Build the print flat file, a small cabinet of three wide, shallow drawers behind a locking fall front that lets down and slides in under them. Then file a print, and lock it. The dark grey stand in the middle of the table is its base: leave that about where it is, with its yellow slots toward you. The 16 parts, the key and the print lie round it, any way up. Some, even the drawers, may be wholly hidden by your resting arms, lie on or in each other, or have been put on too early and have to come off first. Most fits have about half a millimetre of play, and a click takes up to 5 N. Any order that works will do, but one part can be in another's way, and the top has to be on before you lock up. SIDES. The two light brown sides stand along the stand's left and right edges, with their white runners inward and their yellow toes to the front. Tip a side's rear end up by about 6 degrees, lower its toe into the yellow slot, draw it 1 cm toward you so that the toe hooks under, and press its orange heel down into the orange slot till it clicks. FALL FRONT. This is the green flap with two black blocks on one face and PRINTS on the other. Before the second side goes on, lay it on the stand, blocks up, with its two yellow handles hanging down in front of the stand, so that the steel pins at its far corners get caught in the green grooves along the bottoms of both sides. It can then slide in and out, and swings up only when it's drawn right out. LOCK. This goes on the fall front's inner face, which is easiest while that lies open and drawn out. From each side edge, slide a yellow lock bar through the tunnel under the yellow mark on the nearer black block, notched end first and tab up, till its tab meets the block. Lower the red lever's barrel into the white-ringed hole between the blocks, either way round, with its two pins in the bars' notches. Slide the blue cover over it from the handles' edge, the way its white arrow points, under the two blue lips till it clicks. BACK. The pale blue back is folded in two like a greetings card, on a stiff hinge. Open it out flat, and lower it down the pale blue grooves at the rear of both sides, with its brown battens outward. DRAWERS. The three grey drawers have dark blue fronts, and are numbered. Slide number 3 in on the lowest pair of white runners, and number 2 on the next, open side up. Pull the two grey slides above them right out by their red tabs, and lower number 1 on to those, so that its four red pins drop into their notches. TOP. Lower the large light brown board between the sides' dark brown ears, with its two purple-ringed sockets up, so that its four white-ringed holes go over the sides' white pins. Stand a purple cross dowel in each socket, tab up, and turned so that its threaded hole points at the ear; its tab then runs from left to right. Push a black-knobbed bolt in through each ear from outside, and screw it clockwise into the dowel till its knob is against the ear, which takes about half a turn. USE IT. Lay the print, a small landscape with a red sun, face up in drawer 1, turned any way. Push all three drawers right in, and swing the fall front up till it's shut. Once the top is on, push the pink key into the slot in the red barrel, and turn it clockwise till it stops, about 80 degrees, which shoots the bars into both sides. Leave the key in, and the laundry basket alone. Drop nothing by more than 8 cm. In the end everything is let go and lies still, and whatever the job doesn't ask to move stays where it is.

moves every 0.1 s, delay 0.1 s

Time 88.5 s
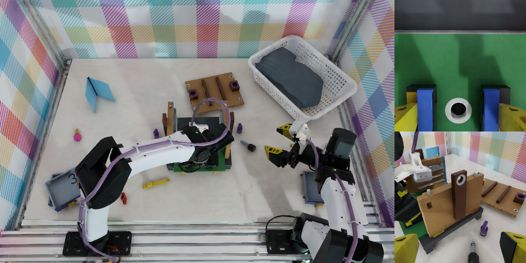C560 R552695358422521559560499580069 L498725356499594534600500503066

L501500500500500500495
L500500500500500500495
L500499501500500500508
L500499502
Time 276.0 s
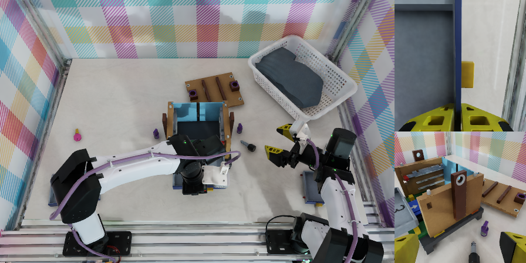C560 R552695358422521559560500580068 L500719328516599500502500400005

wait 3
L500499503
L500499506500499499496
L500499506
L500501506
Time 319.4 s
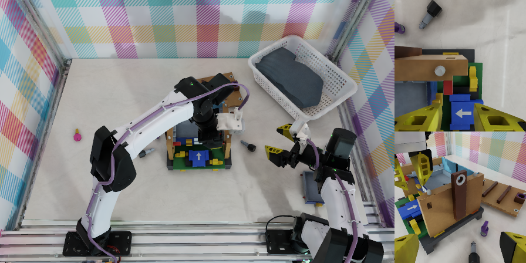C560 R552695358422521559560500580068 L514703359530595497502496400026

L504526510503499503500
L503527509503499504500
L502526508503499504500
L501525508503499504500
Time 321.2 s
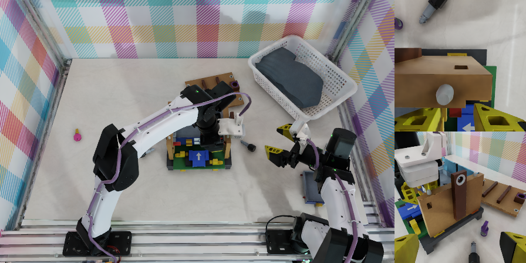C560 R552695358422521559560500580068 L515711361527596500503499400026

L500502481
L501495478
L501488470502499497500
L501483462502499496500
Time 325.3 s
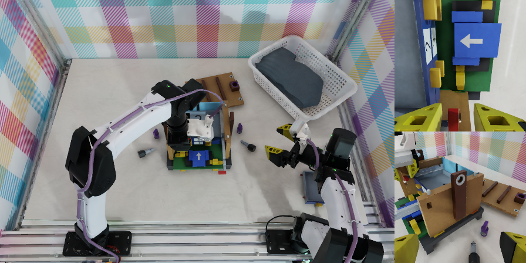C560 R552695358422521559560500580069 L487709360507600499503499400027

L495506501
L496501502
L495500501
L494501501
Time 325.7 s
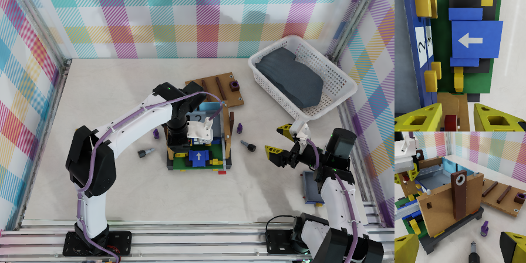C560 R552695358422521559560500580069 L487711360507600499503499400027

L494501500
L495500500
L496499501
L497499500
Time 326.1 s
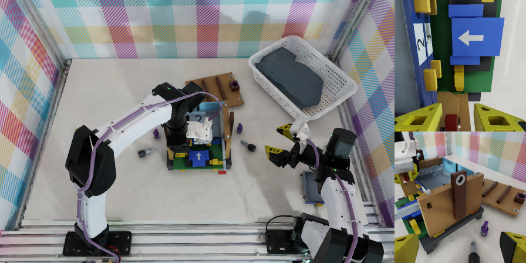C560 R552695358422521559560500580069 L486711360506600499503499400027

hold
hold
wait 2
L501500494
L501501489
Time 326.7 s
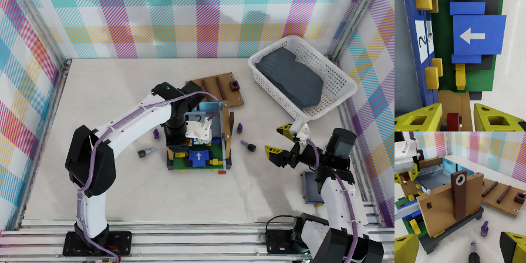C560 R552695358422521559560500580069 L485712360506600499502499400027

L501500481
L502495476
L504490464502499497500
L503489456502498498500
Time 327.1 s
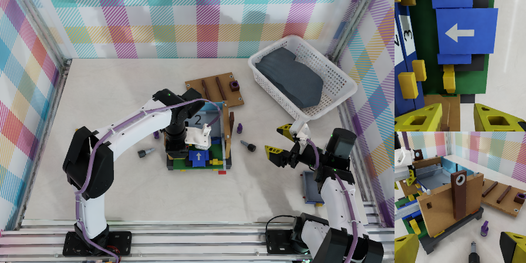C560 R552695358422521559560500580069 L485715354505600498501498400027

L503489467502498498500
L503489467502497498500
L504490466502496497500
L503491463501497497500
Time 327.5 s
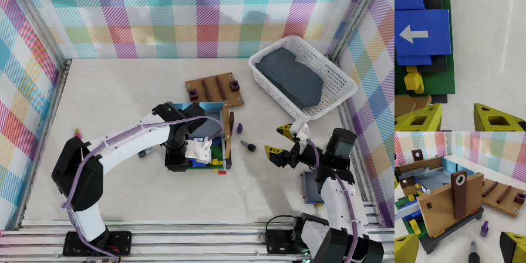C560 R552695358422521559560500580069 L485715343504600499501499400027

L503490466501497498500
L503490476501496497500
L503490480501496497500
L503490481501497497500
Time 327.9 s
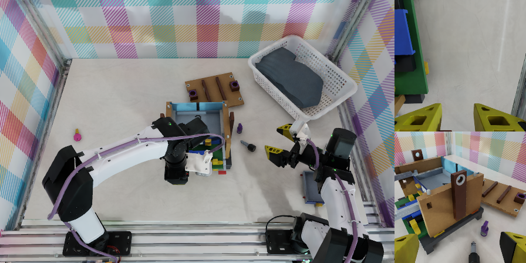C560 R552695358422521559560500580069 L485715335504600499501499400027

L503491481501498497500
L503490486501498497500
L503490491501498497500
L503490495501498497500
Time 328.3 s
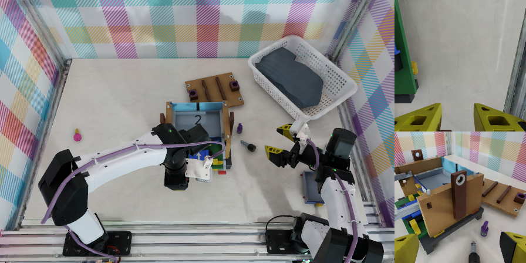C560 R552695358422521559560500580069 L485715332504600499502499400027

L503490496501498497500
L502490498501499497500
L503490499501499497500
L502490500501499497500
L503489501501499497500
L503487502501499497500
L503484503501499497500
L503479503501499497500
L503475503501499497500
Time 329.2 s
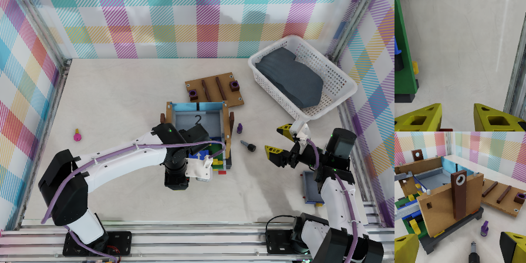C560 R552695358422521559560500580069 L486714332505600500502500400027

L501471501
L498468498
L497473497
L496481495
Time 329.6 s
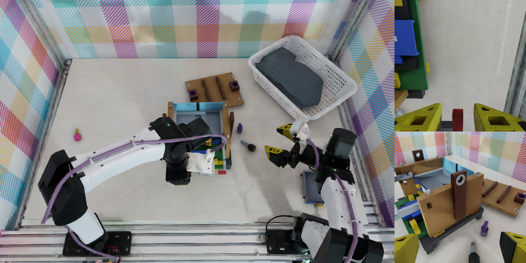C560 R552695358422521559560500580069 L488707334507600502503501400027

L495488494
L495489495
L497489496
L498489497
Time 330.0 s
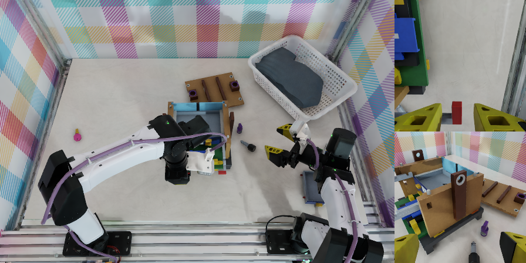C560 R552695358422521559560500580069 L486707333505600500503500400027

L499490497
L499492498
L499495498
L500496498
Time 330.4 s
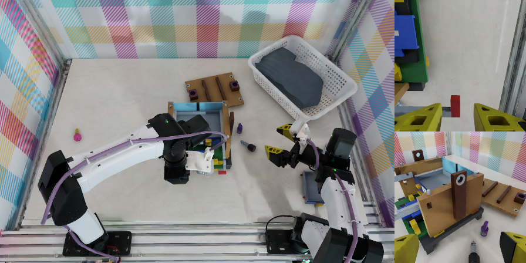C560 R552695358422521559560500580069 L486705333505600500503500400027

L501497499
L502498500
L502500500
hold
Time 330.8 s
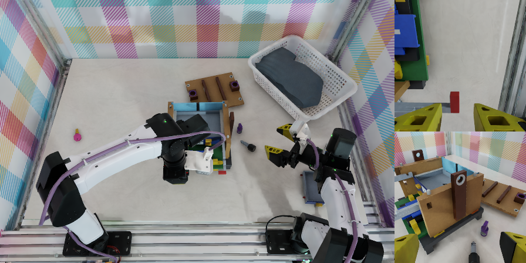C560 R552695358422521559560500580069 L486704333506600501503501400027

hold
hold
L517498501499500496500
L533494503499500493500
L554491506500500489500
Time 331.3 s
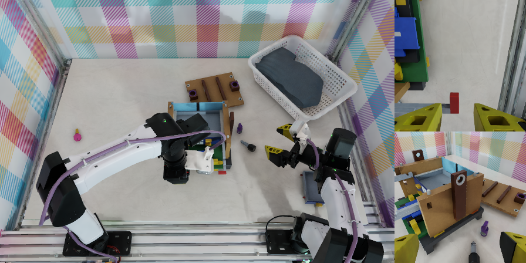C560 R552695358422521559560500580069 L489701334510599501503501400027

L567496506499499488500
L567503503497500489500
L564504504498499489500
L550510505499498491500
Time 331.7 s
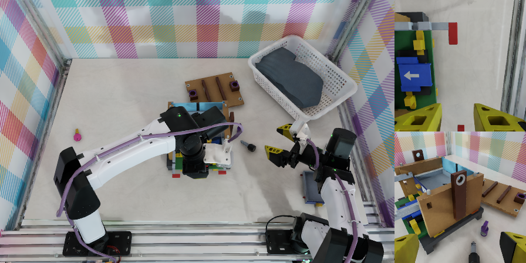C560 R552695358422521559560500580069 L505698335521598500502500400027

L540517504499498493500
L527526503499499496500
L521532503499499497500
L516535502
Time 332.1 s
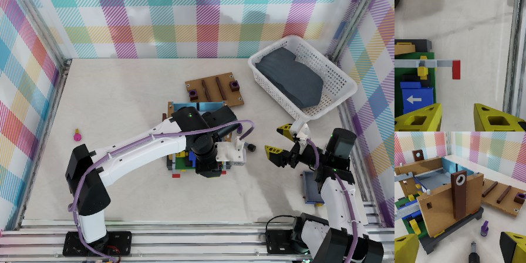C560 R552695358422521559560500580069 L512699336526596500503500400027

L513537501
L513533501
L513532502
L512527501
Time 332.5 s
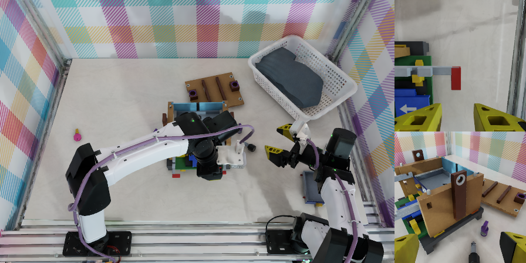C560 R552695358422521559560500580069 L512705336526596500503499400027

L512522501
L511519501
L510519500
L509519499
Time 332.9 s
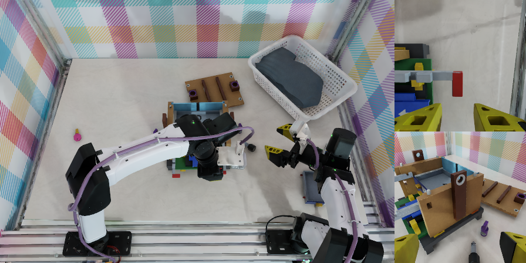C560 R552695358422521559560500580069 L513706336527596501503500400027

L509519499
L507517499
L505511499
L503504500
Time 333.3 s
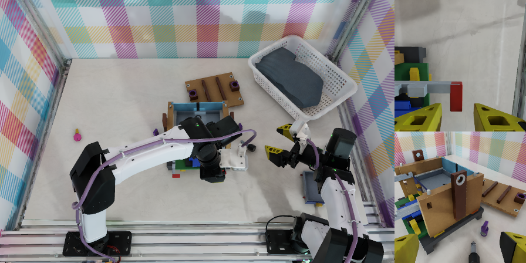C560 R552695358422521559560500580069 L515711336526597499503498400027

L502500500
hold
hold
hold
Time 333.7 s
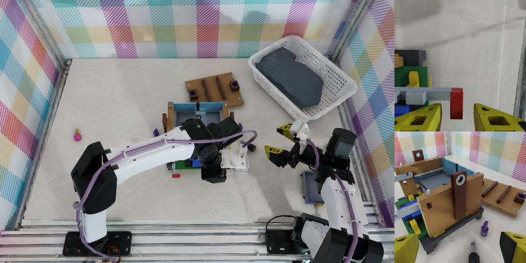C560 R552695358422521559560500580069 L515711336527596500503499400027

hold
L499501494
L499503488
L499503491
L500500498
L500495498
L499495493
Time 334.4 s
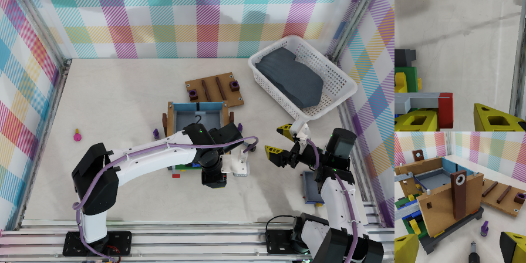C560 R552695358422521559560500580069 L516714333526597498503498400027

L499494493
L499492495
L498490498
L498490499
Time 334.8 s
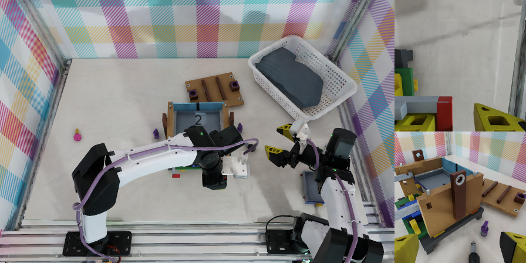C560 R552695358422521559560500580069 L516715332526597498504497400027

L498489500
L498489501
L498489502
L498489504
L498486504
L498484505
L498478505
L498473505
L498467505
L497465504
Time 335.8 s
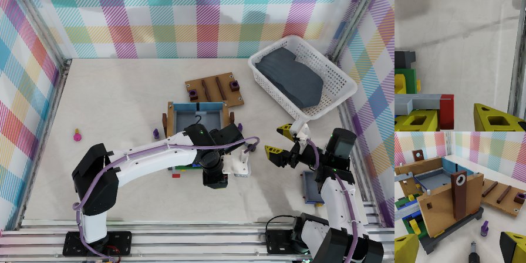C560 R552695358422521559560500580069 L516711333526596499504498400027

L495471503
L494479503
L492486502
L493487502
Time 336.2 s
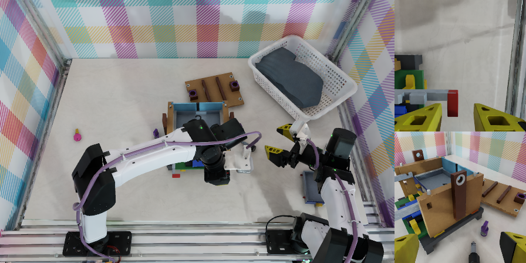C560 R552695358422521559560500580069 L517708333527596499504498400027

L494486503
L495486503
L496487502
L497490501
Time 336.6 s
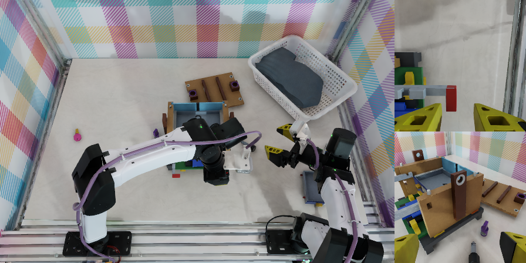C560 R552695358422521559560500580069 L517706333527596499503498400027

L497493501
L498495502
L500497503
L500499503
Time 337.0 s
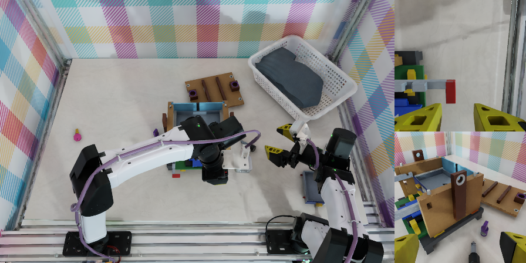C560 R552695358422521559560500580069 L516704333527596499502499400027

hold
hold
hold
hold
R512509498499505493461 L485497505500495493540
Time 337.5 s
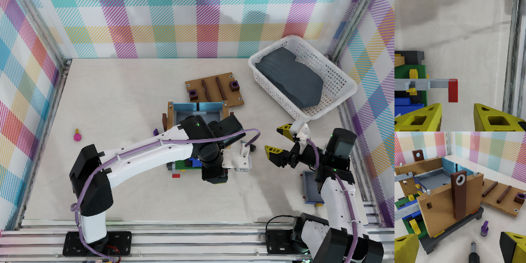C560 R552695358422521559560500580069 L516704333527596500503499400027

R524518496498510485461 L469493510500489485540
R540529493495513474480 L448488516499482474523
R549534491492512465500 L445481523500478465500
R553541487487506460500 L448479526502477459500
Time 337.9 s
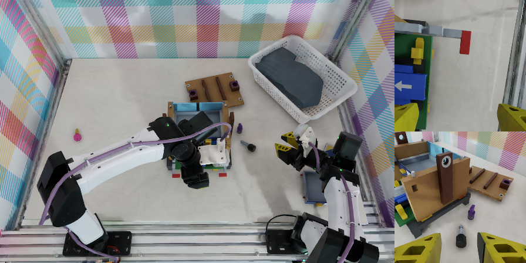C560 R563700358436535568569488571030 L495702337541591505519496402068

R553549481480501458500 L452480527504478458500
R552553477475493460500 L453483527508482459500
R551552474472487461500 L452484527512484461500
R550546474471480465500 L449485527519488464500
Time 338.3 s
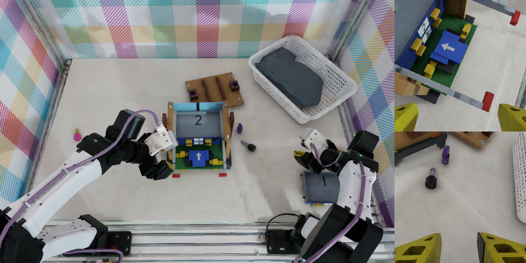C560 R582713356457568559563476574030 L471698345566570527547489413068

R550542473470475468500 L448486525525491468500
R546538472470472475500 L452486523528494472500
R541535471471471481500 L456486520529497476500
R531527472475474488500 L468485515527501481500
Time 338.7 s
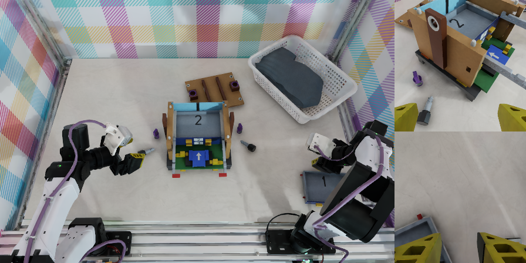C560 R598725353469590530538482591030 L449698353572543555564490424068

R523520473478477492500 L477484511524503486500
R511510476483484496500 L493487505518506491500
R503504479488490499500 L502491501512507494500
R497501481490494501500 L506496499507507496500
